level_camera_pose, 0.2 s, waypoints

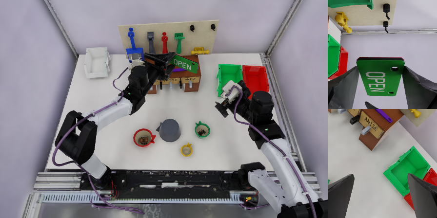R 226 720 462, -50 28 82, 70 -43 57, 83. L 13 651 592, 48 0 88, 0 -100 -1, 64. Camera 957, -2 87 49, 100 3 0
R557680366450528582570457557083 L503663398548500588500400499064

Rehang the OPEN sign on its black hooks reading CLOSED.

R544678364431511572549435557084 L498662388569491572496400491049
